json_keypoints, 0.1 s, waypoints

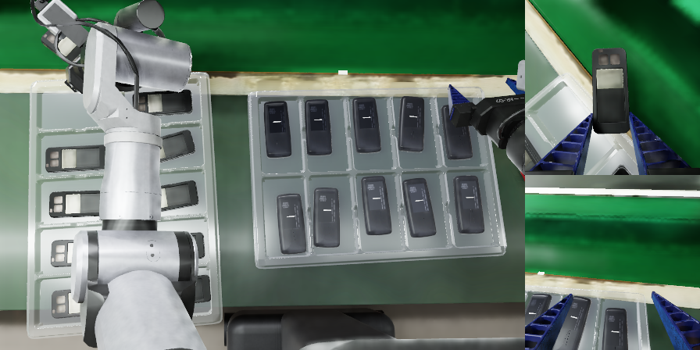R 438 -223 124, 80 11 -59, 13 -99 -1, 103. L 496 454 69, 37 50 -78, 78 -62 -4, 47. Camera 144 196 862, 18 -6 -98, -1 -100 6
{"right": {"points": [342.3, -236.3, 194.6, 430.4, -161.9, 124.6, 446.5, -284.3, 123.6]}, "left": {"points": [451.8, 393.3, 162.8, 521.8, 432.7, 67.5, 469.6, 474.5, 69.9]}}

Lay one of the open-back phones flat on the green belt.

{"left": {"points": [455.3, 401.4, 155.3, 529.3, 433.4, 61.1, 487.3, 479.6, 64.5]}}
